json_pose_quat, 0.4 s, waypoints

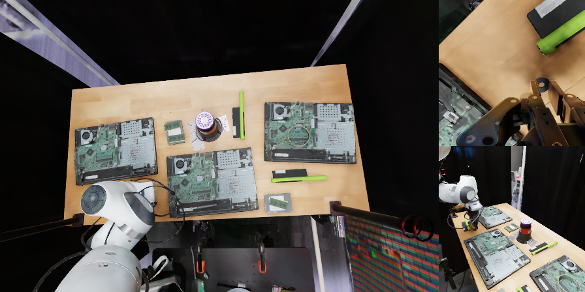R 339 386 27, -1 0 -100, 50 87 -1, 17. Camera 424 58 861, 16 10 -98, 13 -99 -8
{"arm": {"position": [0.339, 0.386, 0.027], "rotation": [0.003, -0.257, -0.966, 0.002], "gripper": 0.017}}

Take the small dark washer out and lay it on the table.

{"arm": {"position": [0.339, 0.389, 0.020], "rotation": [0.000, -0.263, -0.965, 0.003], "gripper": 0.000}}
